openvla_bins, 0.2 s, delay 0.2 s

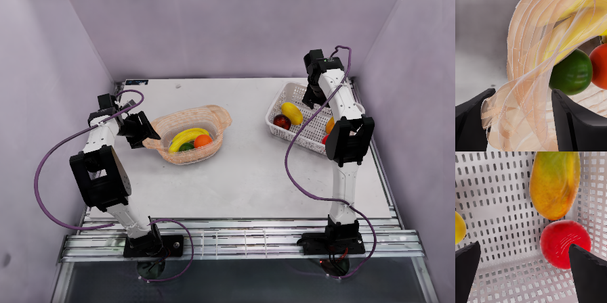R 367 -168 1014, 49 19 85, 79 33 -52, 79. L -286 -45 998, 37 3 93, 82 -47 -31, 51. Camera 949, -2 -51 -86

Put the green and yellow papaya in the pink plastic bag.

133 128 131 128 129 129 238 128 128 128 128 128 128 35
